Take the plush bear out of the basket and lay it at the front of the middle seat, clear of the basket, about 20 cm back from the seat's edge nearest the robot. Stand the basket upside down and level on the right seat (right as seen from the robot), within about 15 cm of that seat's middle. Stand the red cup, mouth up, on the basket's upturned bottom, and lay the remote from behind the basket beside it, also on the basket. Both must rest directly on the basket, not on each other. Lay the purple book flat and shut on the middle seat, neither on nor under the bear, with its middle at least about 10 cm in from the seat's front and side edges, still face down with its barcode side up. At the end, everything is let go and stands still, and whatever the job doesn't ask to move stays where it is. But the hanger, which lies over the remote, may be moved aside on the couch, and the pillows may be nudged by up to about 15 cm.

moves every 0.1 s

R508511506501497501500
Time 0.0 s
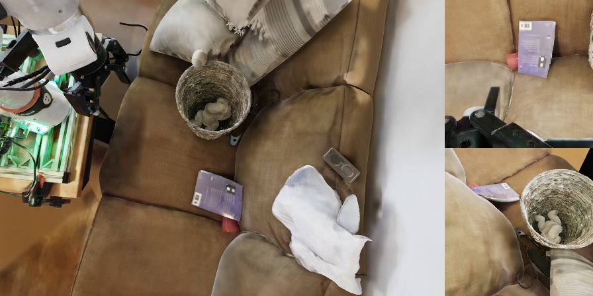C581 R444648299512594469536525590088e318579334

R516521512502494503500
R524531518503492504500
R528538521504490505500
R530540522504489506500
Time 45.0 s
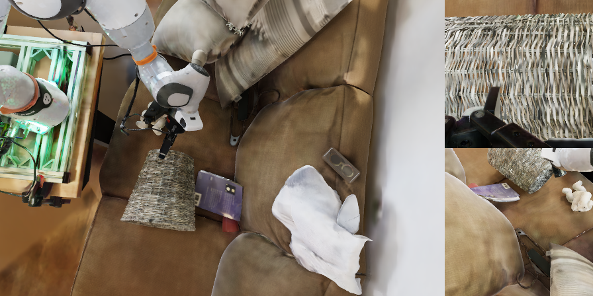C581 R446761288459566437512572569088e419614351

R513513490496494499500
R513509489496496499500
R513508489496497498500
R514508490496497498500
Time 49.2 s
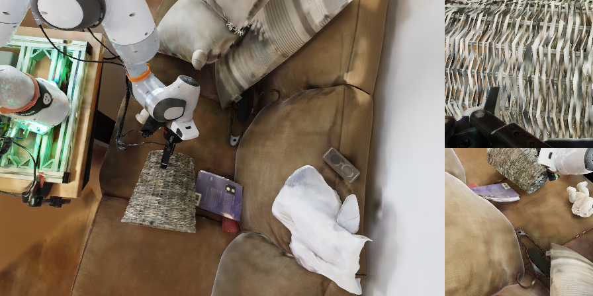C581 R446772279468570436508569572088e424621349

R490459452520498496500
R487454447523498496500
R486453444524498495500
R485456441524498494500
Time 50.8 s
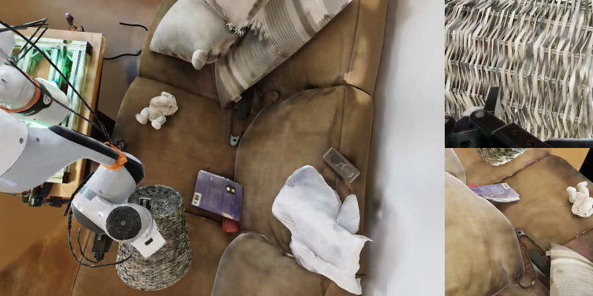C581 R438736226487599492512510599088e392588289

R498511456510499497500
R500514455510499497500
R503517454510499496500
R504519458510500497500
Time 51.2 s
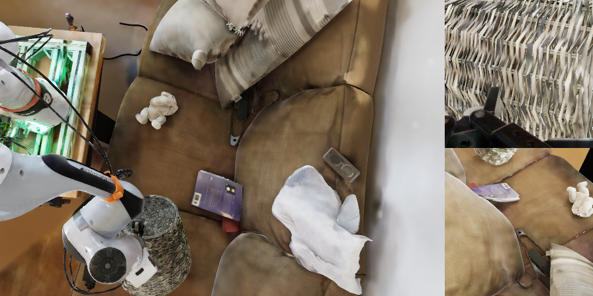C581 R435734212490599499511502599088e389590281

R504521456510500496500
R505522455510500496500
R507522459509500496500
R508523457508500496500
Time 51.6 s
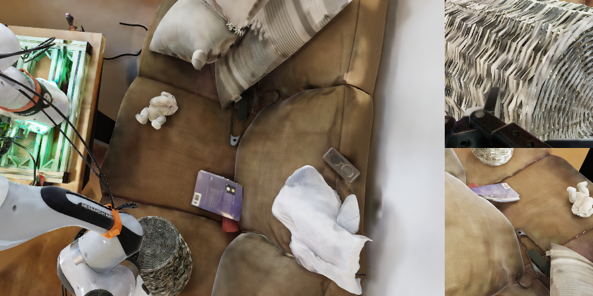C581 R433734199492599506512495599088e388596273

R508525457508500497500
R509525466507500497500
R509527465507499497500
R509529463507499497500
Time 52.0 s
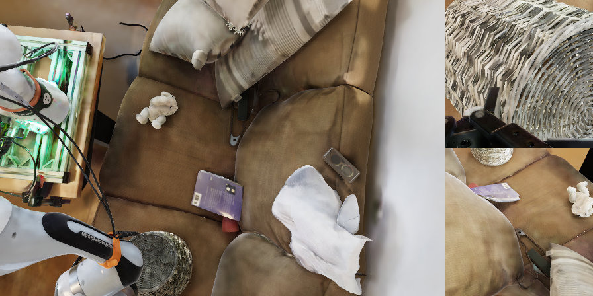C581 R432736187492599509512492599088e388603266

R511527472506499497500
R511529471505500497500
R511531470506500497500
R511532469506500496500e502553470
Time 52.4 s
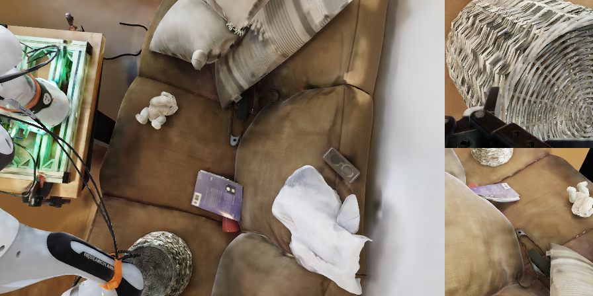C581 R431738178491599512512489599088e388611260

R511534467506499496500
R510535468505499496500
R508535469505499497500
R508533474504499497500
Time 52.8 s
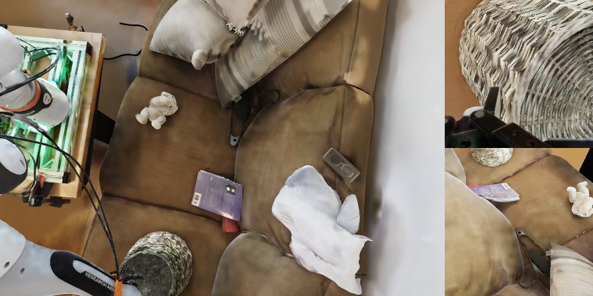C581 R430742169493599515512486598088e388621254

R510531478504499497500
R511529485503499497500
R511526489503499497500
R511524495503499497500
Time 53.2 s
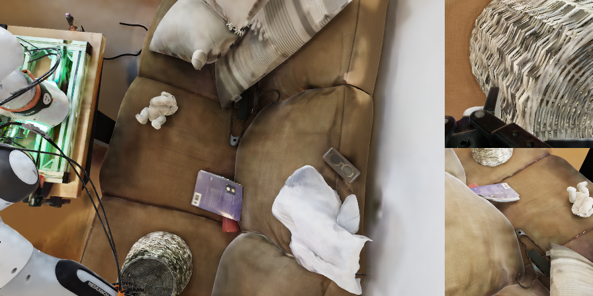C581 R430744163493598516513485598088e388629251

R510522499502498497500
R510515502502498497500
R511508504502498497500
R514499505503499497500
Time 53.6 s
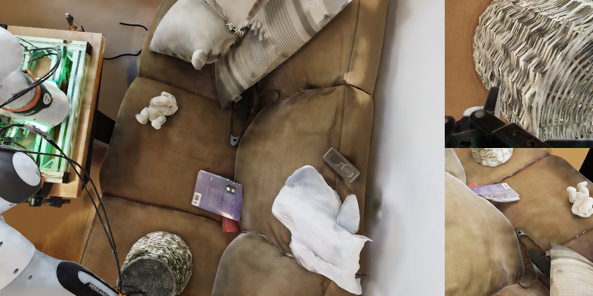C581 R431744162493598516512485598088e388631251

R516491507503499498500
R521489509503499498500
R526489511503499498500
R525495512
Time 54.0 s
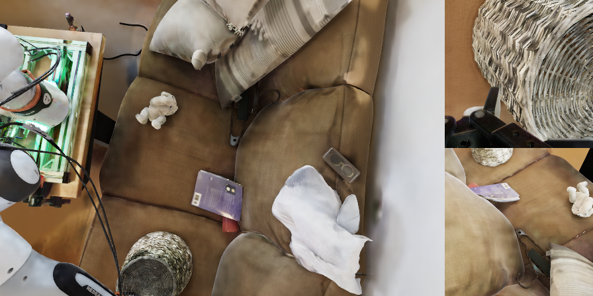C581 R435737162494598516511484598088e388630251

R523501513
R517508512
R512512510
R509514509
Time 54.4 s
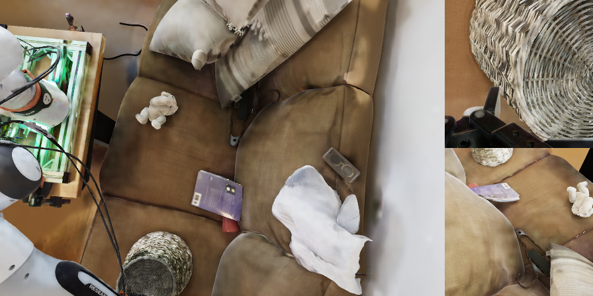C581 R438734162494598516510484598088e389629252

R508515509
R508515509
R508515509
R507515507
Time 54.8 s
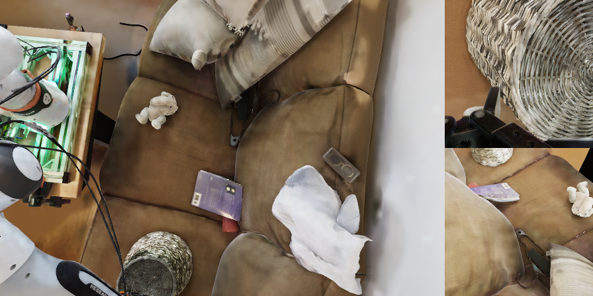C581 R439735164494598518511483598088e390629252

R505513505
R503509502
R501504498
R500500495
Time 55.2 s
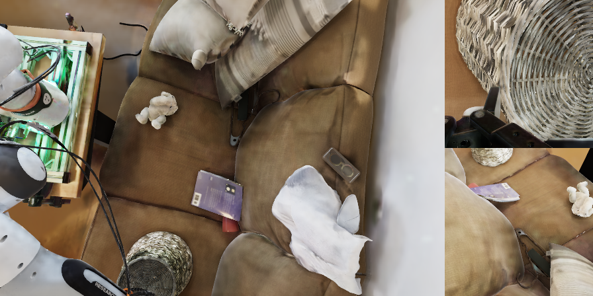C581 R440738166494598520511481598088e390631252

R501498495
R501499496
R501500497
hold
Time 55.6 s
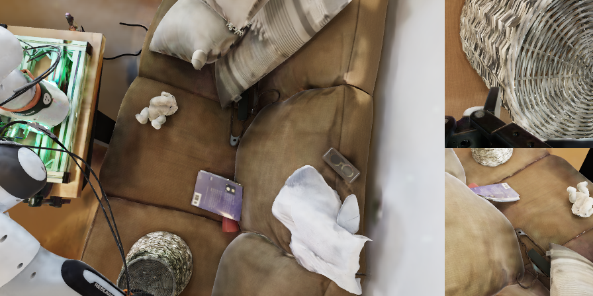C581 R440737165495598519511482598088e390631252

hold
hold
hold
hold
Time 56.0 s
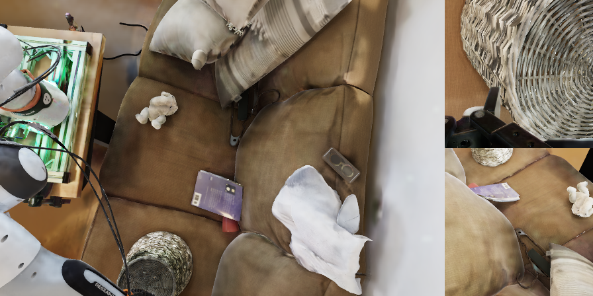C581 R440738165495598519511482598088e390631252

hold
hold
R505501513497501499470
R510502527495502498470
R512502543493503498472
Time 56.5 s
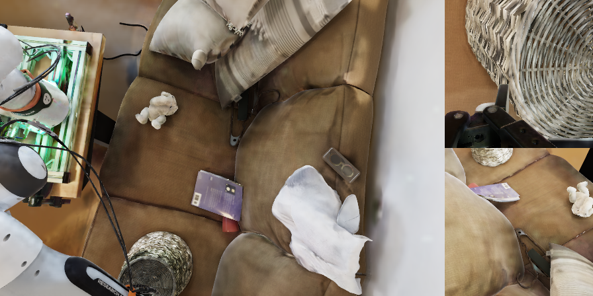C581 R443740165497599514512486598070e391629253

R511497557493504498483
R509492564494504498494
R501491559497504499500
R498491559496504499500
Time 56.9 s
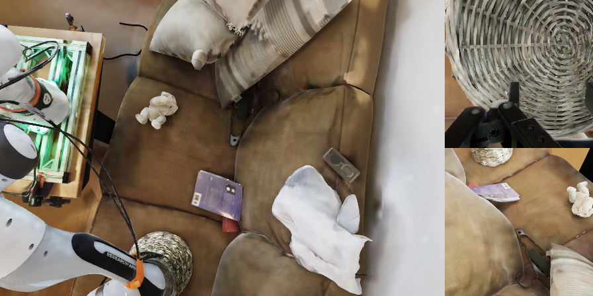C581 R450742176500600507514493599058e394618260

R499491557495504498500
R501492560493504498500
R499491552495503499500
R500491554495503499500
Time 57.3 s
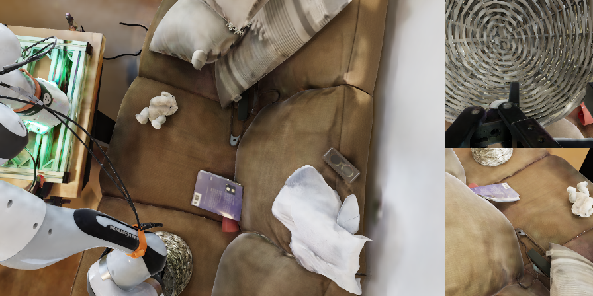C581 R453742188503600500518499598058e395609266

R501491554494504498500
R503492557493504498500
R500492549494503499500
R501493551494503499500
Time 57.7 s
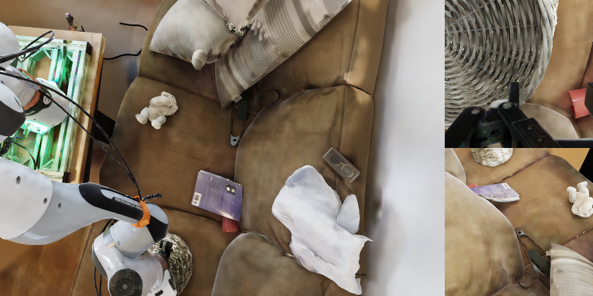C581 R457743199506600493522505597058e397604273

R503493551493503498500
R504495554492503498500
R501494546494502499500
R502496548493502499500
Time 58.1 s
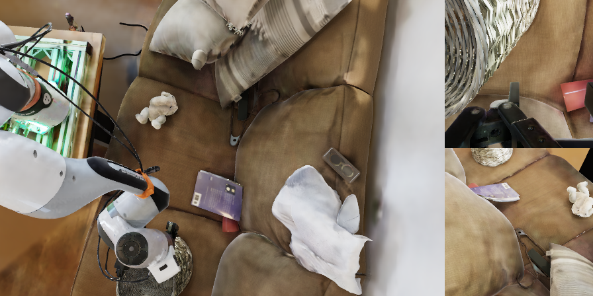C581 R460745211509599486526512596058e401601280

R503496548492502498500
R505498552491503498500
R502498545494502499500
R504500546494502498500
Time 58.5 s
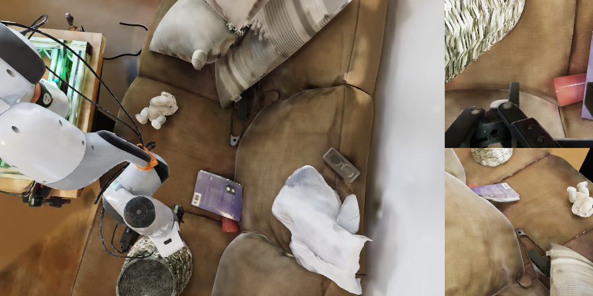C581 R464746222510597477530519593058e408600290

R505501546494502498500
R506505549492503497500
R504506541494502498500
R505511543494502498500
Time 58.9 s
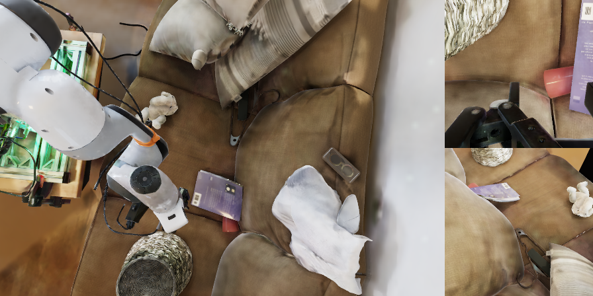C581 R467747233513594469533526591058e414601302

R505514542493503498500
R507516544492504497500
R505514537493503498500
R506516538493503498500
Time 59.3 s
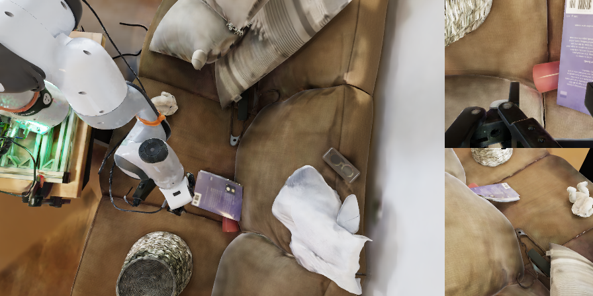C581 R471750244514591461538531587058e420606317

R505517538492503498500
R506519540491504497500
R503517534493503498500
R504518536492503498500
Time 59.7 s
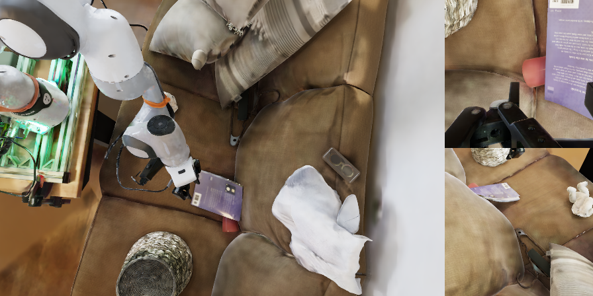C581 R475755255516587454542537583058e424614334

R505519535492503498500
R508519538491504498500
R507517531493503498500
R509522530492503499500
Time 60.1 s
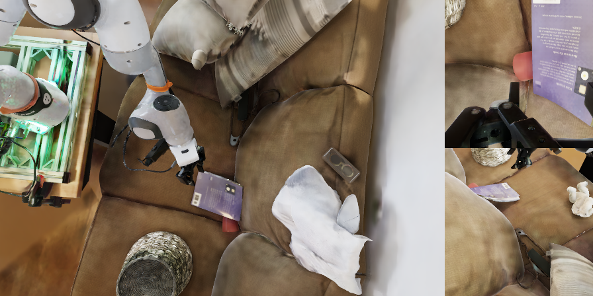C581 R478758265518582446546541579058e423624352

R510527529492504499500
R511529528492505499500
R515536525491505499500
R518541521491505500500
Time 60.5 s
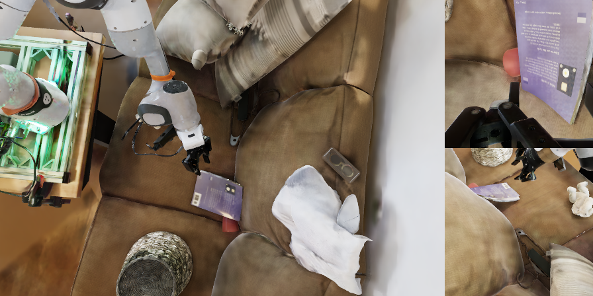C581 R483764275519577440551545573058e419637367

R517541514491504500500e486566531
R518545504492503500500
R518548496493503501500
R517548490494503502500
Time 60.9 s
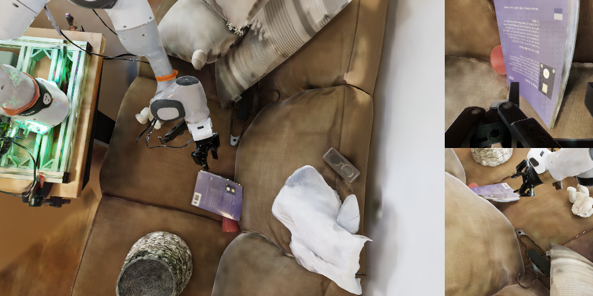C581 R490774278520572434554548569058e415654374

R513539490496503502500
R510536491496502503500
R507533492497503503500
R505531493498503503500
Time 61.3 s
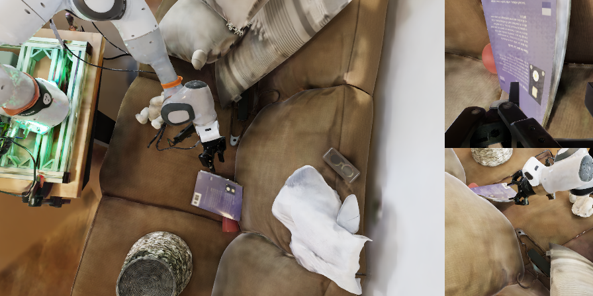C581 R496782277520569431556550566058e415666373

R503529494498503503500
R500526493499503504500
R497522493499502504500e509507486
R495520493500502504500e510503486
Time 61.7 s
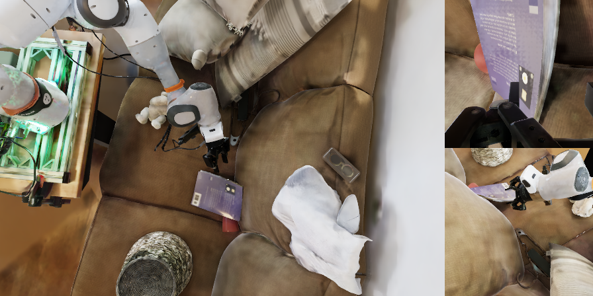C581 R499787276521568429556551565058e415672371

R494518493500503504500
R494517494500503504500
R494518495500503504500
R493518496500503504500e508501488
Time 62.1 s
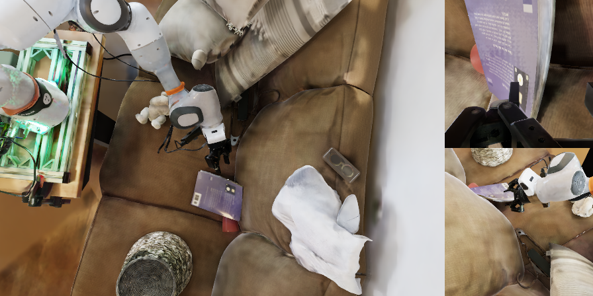C581 R501789276520567429557551565058e416674369

R491516495500503504500e508499489
R490513494500503504500
R488511494500503504500
R488510496500503504500
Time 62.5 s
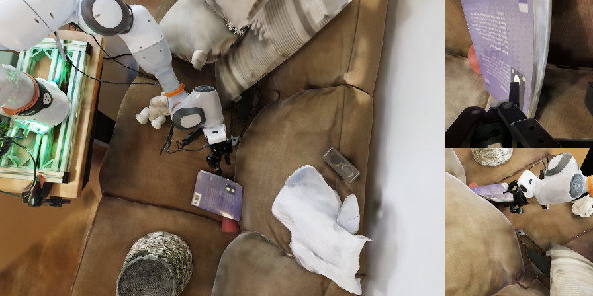C581 R502790275521567429557551564058e417674368

R487510497500503504500
R487509497500503505500
R489508497501502504500
R492507498501501503500
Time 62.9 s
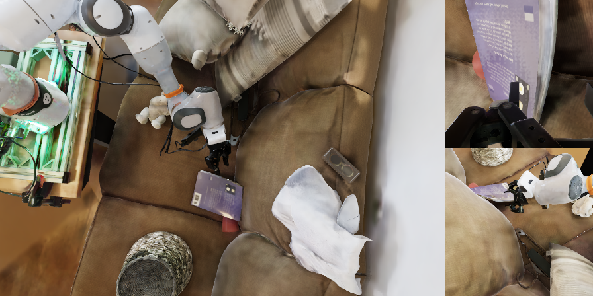C581 R500792274518567428556553563058e417675367

R495504500
R497502502
R499499503
R499499503
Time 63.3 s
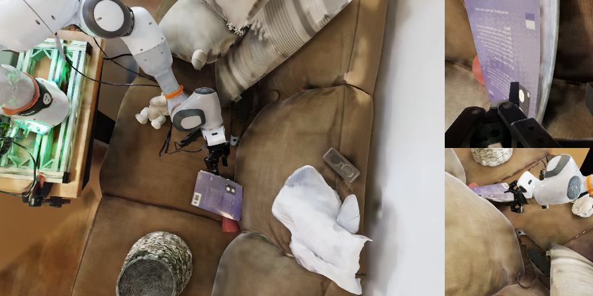C581 R499793274517567428556554563058e418675366

R499498502
R499498502
R499498501
R499498501
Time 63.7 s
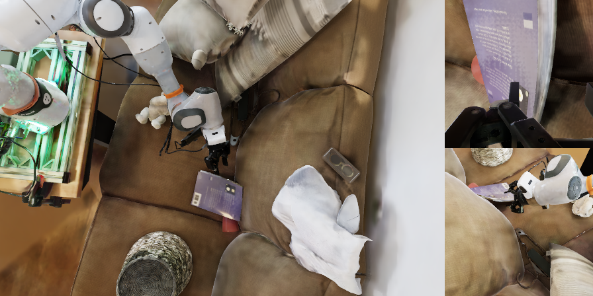C581 R499793275517568428556553563058e418674366

R498499500
R498499499
R498499499
R498499498
R498499499
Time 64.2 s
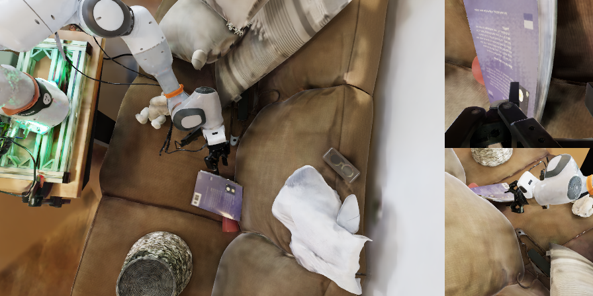C581 R499793275516568428556553563058e418674367

hold
hold
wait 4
R502506494
R504512487
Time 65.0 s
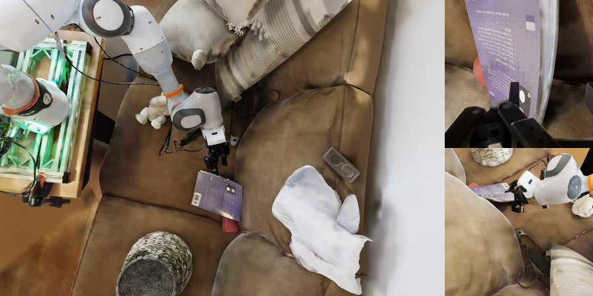C581 R498793274516568428556553563058e418674366

R506521478
R510529471
R513532471e512526463
R513532473e511525462
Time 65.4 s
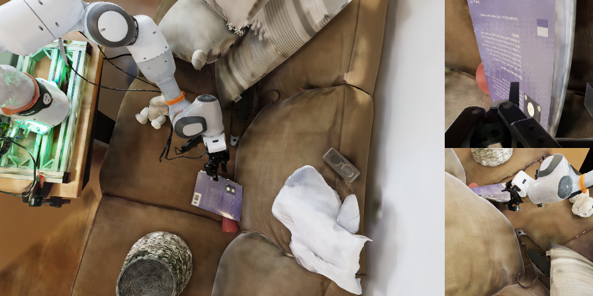C581 R498797267514568428556554563058e421676360

R513528480
R512523487500499497500
R510518494500499497500
R508514499500499497500
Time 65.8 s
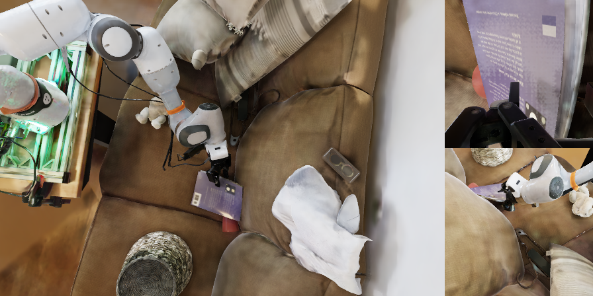C581 R500801263514569429556554563058e424678354

R505513501499499497460
R504512501499499497460
R503511500499499498460
R503511499499499498460
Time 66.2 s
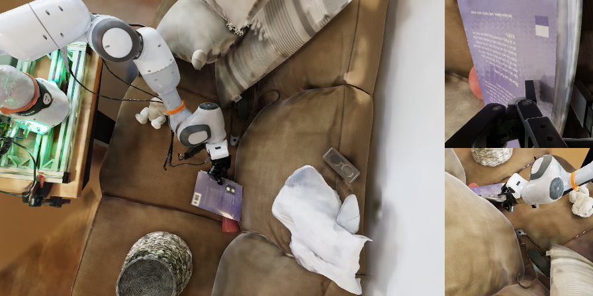C581 R501802264515569429556553563031e424678353

R503510498499499498465
R502507497499499499472
R502506498499499499472
R502505498499499500472
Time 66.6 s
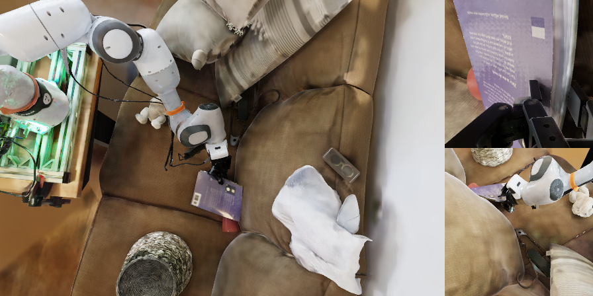C581 R501802264515568429557553563028e423679353

R502505498
R502505498
R502505498
R502505498
R501500502
R500496506
R497486513
R494477520
R490469525
R488463529e497458532
R489464528501499499474e498457528
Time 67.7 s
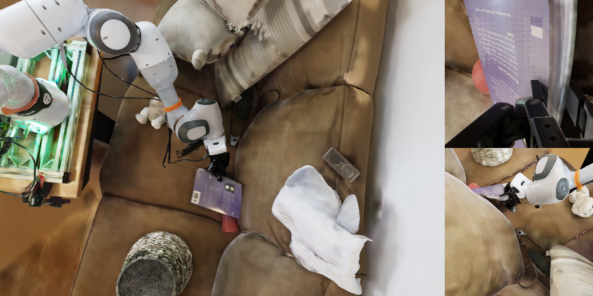C581 R499798267517567427556554562025e422676358

R488467523501500500475
R489475517502500501476
R490481512502500501476
R492486509502500501477
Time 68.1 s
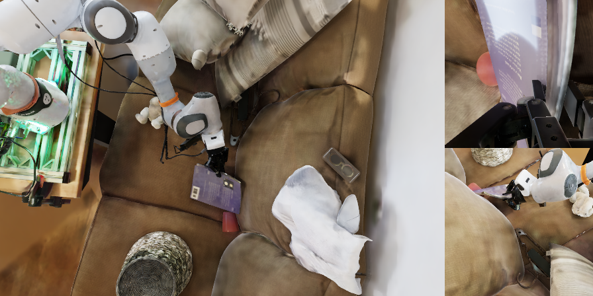C581 R498794270517567428556553563023e422670361

R493488507
R494489506
R494489506
R495490506
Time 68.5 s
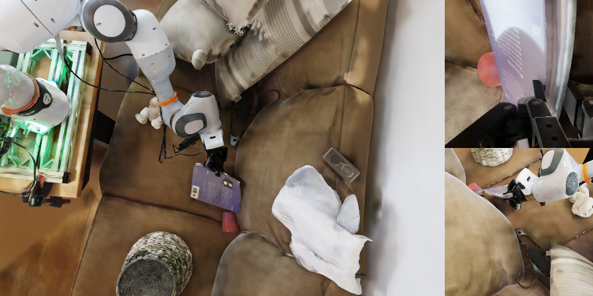C581 R497792271517567428556553563022e422669362

R497492505
R498494503
R500497500
R501500498
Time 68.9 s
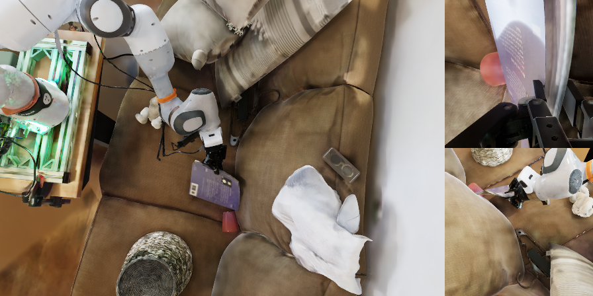C581 R496790273516568429557553563021e422666364

R501501497
R501502497
R501502497
R502502497
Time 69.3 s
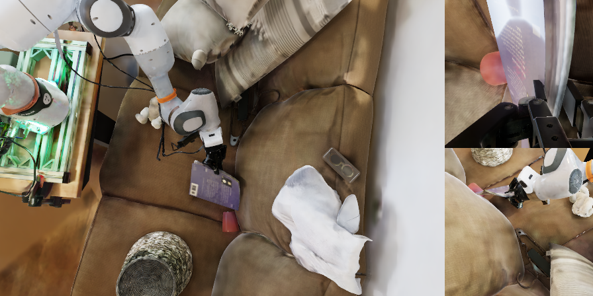C581 R496790273516568429556553564021e422666364

R502502497
R502502497
R502502497
R502502498
R502502498
R502502499
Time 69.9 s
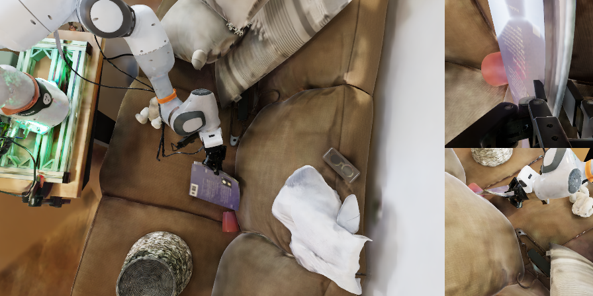C581 R496790272516568429556553563021e422666363

R502502500
R503502500
R502502500
R502502500
R502501500
hold
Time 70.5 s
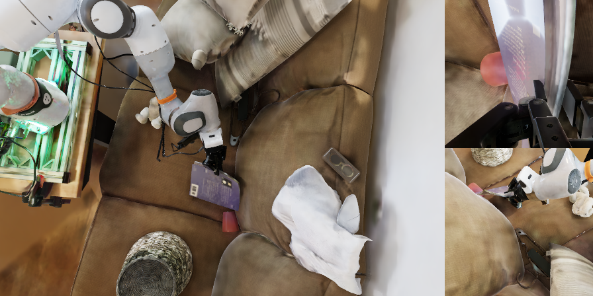C581 R496791272516568429556553564021e422666363

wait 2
R495498503500505501490
R489495506501509502490
R479492510502517504490
R469488515503523506490
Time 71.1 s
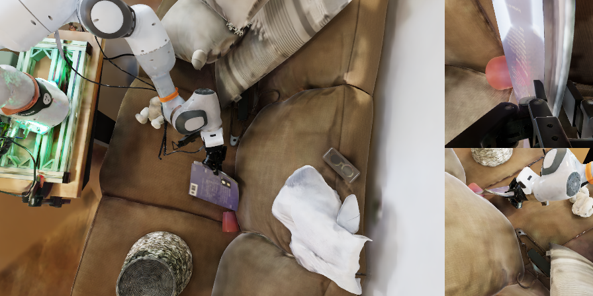C581 R495790272511567427559555559020e422665363

R462485520505527507490
R457483523506530507490
R452484526507531507490
R450486528507532507490e510455487
